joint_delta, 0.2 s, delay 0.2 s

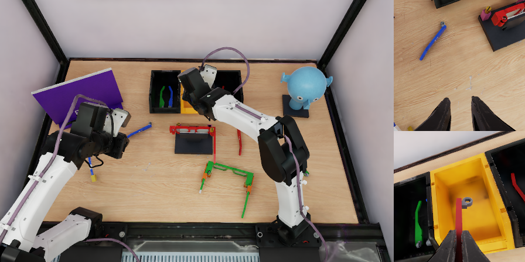R joints 40 117 93 -22 26 44, 468 -17 162, 77 5 -64, -15 -95 -26, 5. L joints -16 58 54 -54 8 3, 238 207 200, 48 -28 -83, -40 -91 8, 19. Camera -164 -6 964, 50 -1 -87, 0 -100 1

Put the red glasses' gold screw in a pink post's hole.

R435717802356420609495 L494387446553513559499
